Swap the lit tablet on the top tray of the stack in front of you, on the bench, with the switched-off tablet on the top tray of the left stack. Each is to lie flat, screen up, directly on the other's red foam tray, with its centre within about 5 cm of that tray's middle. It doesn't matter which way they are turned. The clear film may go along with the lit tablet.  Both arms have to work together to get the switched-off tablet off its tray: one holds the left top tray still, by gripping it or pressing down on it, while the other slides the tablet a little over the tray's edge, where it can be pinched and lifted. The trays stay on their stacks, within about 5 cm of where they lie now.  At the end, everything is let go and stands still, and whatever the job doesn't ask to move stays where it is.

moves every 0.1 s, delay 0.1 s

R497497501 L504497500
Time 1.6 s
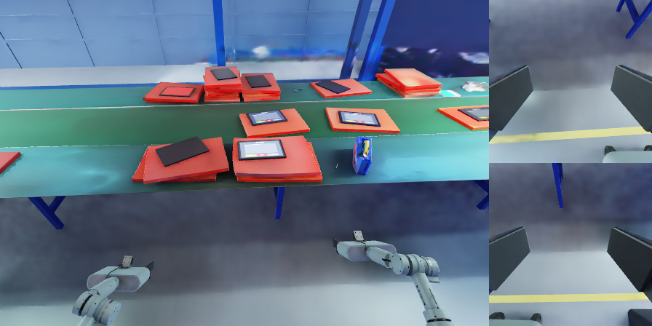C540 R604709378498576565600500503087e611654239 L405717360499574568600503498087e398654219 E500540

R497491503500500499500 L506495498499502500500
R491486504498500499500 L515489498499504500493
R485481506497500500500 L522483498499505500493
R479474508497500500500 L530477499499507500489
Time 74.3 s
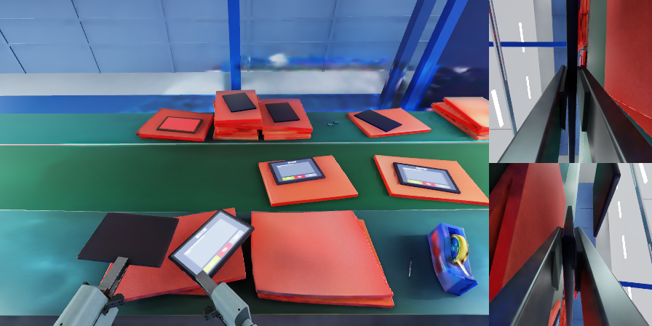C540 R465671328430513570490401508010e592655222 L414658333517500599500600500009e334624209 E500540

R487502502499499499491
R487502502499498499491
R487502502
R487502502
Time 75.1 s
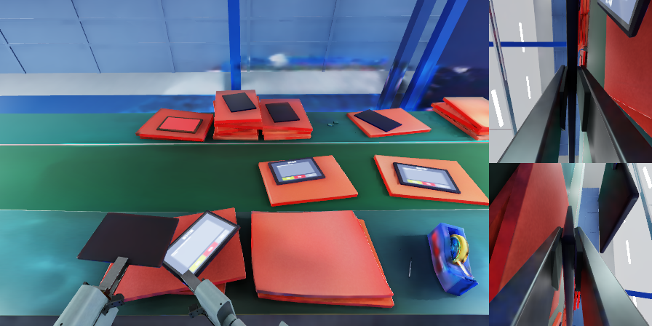C540 R453674330428516567487401510010e585655230 L414658333517500599500600500009e334624209 E500540

R487503501499498499491
R488502502
R493501502
R493501501500499499491
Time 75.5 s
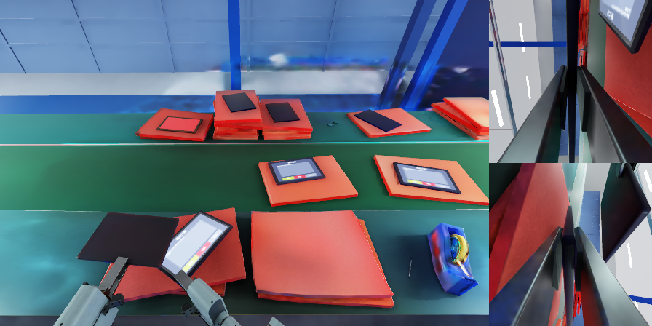C540 R449675330427518566486402510010e582654233 L414658333517500599500600500009e334624209 E500540

R491501501
R492501501
R493502501499499499491
R493501501
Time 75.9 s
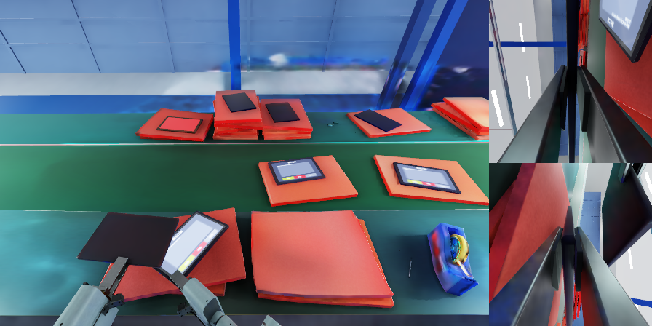C540 R445676330426519564484402511010e579654235 L414658333517500599500600500009e334624209 E500540

R493500501
R494501501
R495501501
R495501501500499499491
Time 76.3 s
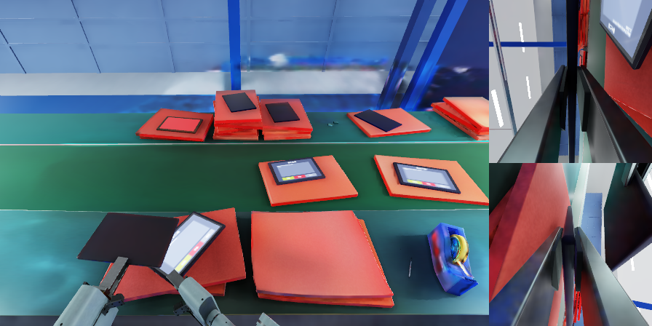C540 R443676331426519564484402511010e578653237 L414658333517500599500600500009e334624209 E500540

R495501501e499499508
R496500501
R496501500
R496500501
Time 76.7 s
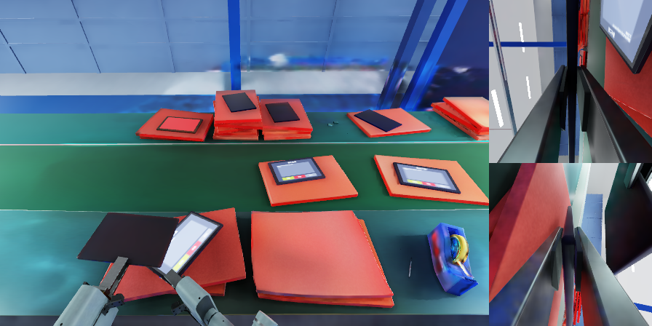C540 R441677331425520563483402511010e577653238 L414658333517500599500600500009e334624209 E500540

R498500501
R498500501499499500491
R497501500
R497501500
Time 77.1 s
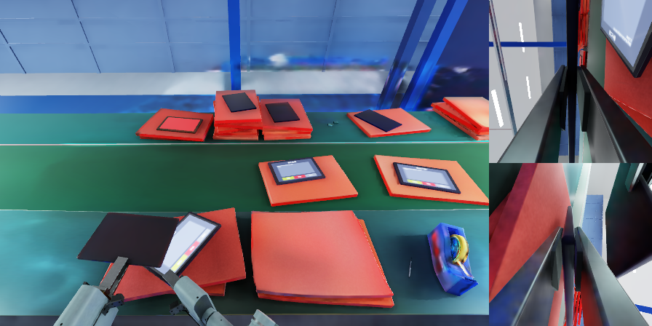C540 R440677331425521563483402511010e576653240 L414658333517500599500600500009e334624209 E500540

R497501501
R497500501
R497500500
R498500500
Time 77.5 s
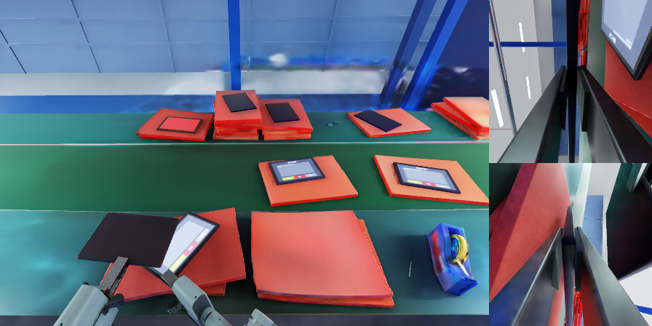C540 R439677331425521563483402511010e575652240 L414658333517500599500600500009e334624209 E500540

R498500501
R497501501500500499491
R498501500
hold
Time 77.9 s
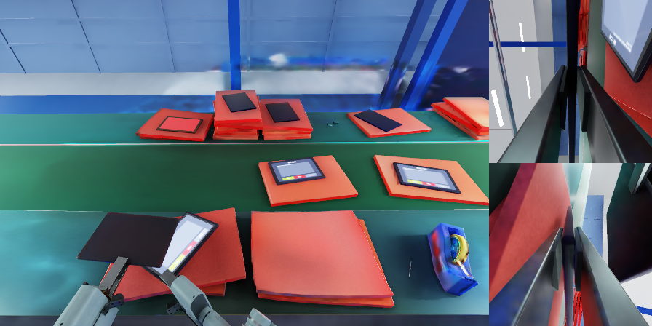C540 R438678331425521563482402511010e574652240 L414658333517500599500600500009e334624209 E500540

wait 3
R500501500
R500502500
hold
R500502500
R500503500
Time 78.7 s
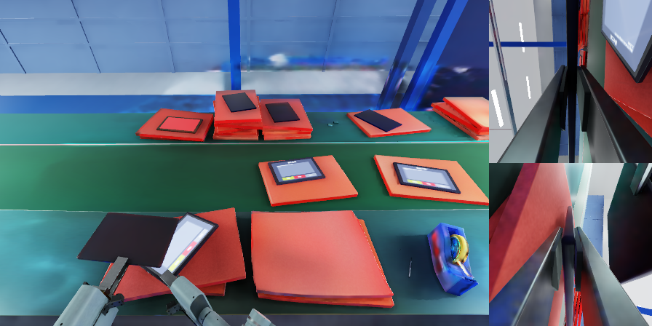C540 R438679331425521563482402511010e574652240 L414658333517500599500600500009e334624209 E500540

R500502500
R500502501
R500503501
hold
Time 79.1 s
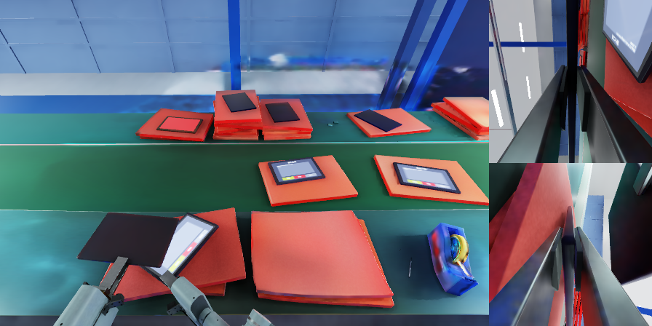C540 R438680332425521563482402511010e573652240 L414658333517500599500600500009e334624209 E500540

R499502500
R499503500
hold
R500502500
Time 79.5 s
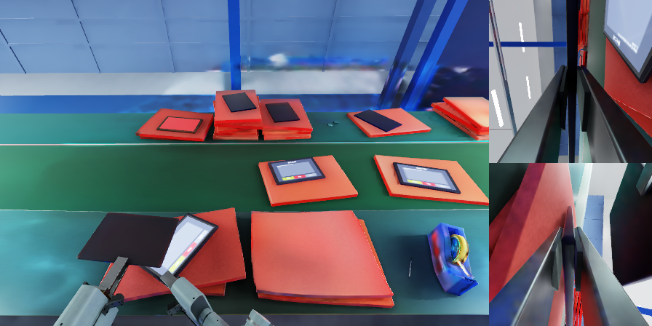C540 R438680332425521563482402511010e573652240 L414658333517500599500600500009e334624209 E500540

R500503500
R500500500
R500500500
hold
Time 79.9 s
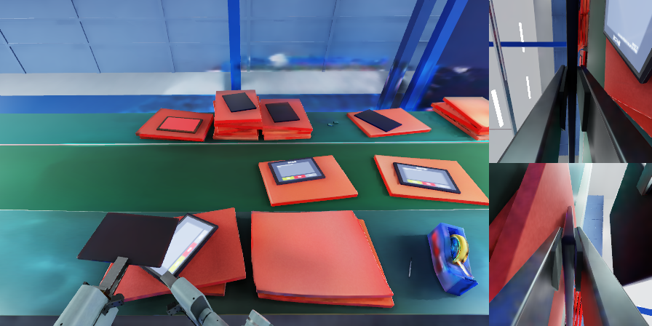C540 R438681332425521563482402511010e573652240 L414658333517500599500600500009e334624209 E500540

hold
R500500500500500500529
R500500500500500500529
R500500500499500501517
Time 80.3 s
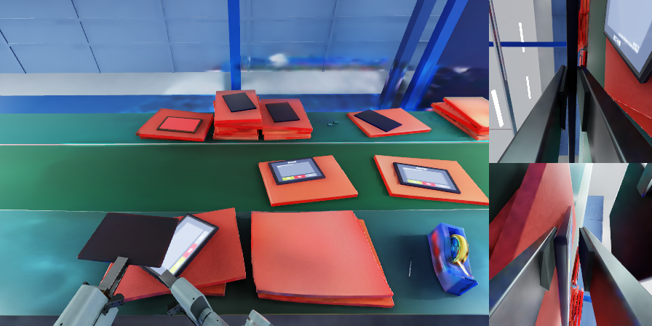C540 R438681332425521563481402510030e573652240 L414658333517500599500600500009e334624209 E500540

hold
hold
hold
R504500496
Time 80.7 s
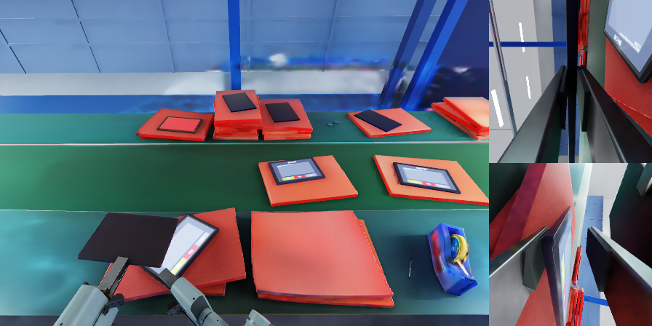C540 R438681332425521563482402511039e574652239 L414658333517500599500600500009e334624209 E500540

R509500493
R511500492
R511501491
R511500491
